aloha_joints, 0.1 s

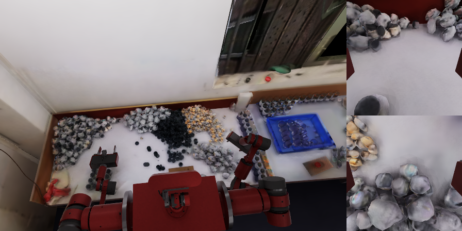R joints 117 -88 -66 -116 -2 126 18, 394 -426 114, 29 0 -96, -66 -72 -20, 91. L joints -63 -91 106 -130 26 38 -17, 465 413 105, 93 -1 -38, -1 -100 -1, 92. Camera -105 7 1372, 52 -4 -85, -10 -99 -2
[-1.102, -1.593, 1.854, -2.274, 0.452, 0.671, -0.303, 1.00, 2.035, -1.533, -1.149, -2.031, -0.034, 2.199, 0.317, 0.99]

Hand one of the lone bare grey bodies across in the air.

[-1.093, -1.603, 1.870, -2.284, 0.462, 0.672, -0.294, 0.70, 2.031, -1.535, -1.164, -2.049, -0.033, 2.211, 0.310, 0.68]
